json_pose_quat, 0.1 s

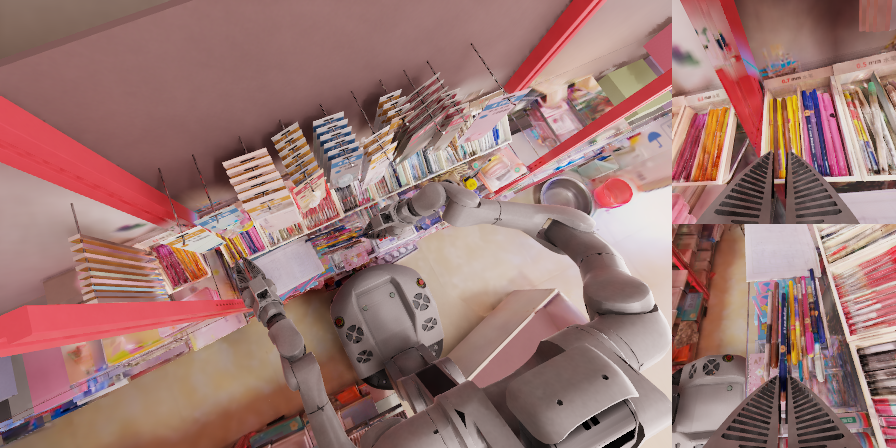R 401 18 272, 7 49 -87, 100 -7 5, 7. L 479 441 327, 89 23 -40, 13 -96 -26, 14. Camera 251 209 1310, 21 -10 -97, -41 -91 0
{"right": {"position": [0.401, 0.018, 0.272], "rotation": [0.158, -0.704, -0.663, -0.201], "gripper": 0.007}, "left": {"position": [0.479, 0.441, 0.327], "rotation": [0.145, -0.838, 0.014, -0.526], "gripper": 0.014}}

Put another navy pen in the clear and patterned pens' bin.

{"right": {"position": [0.402, 0.008, 0.294], "rotation": [0.185, -0.713, -0.625, -0.258], "gripper": 0.000}, "left": {"position": [0.461, 0.387, 0.328], "rotation": [0.147, -0.863, 0.070, -0.477]}}
